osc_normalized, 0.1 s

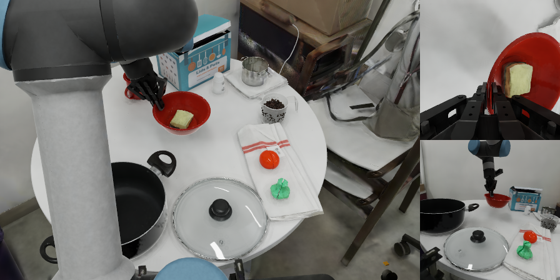R 622 -35 147, -22 -30 -93, -53 -76 37, 6. Camera -199 30 851, 67 -18 -72, -26 -97 0

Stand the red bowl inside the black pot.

[-0.132, 0.104, 0.063, 0.025, -0.019, 0.000, 1.00]
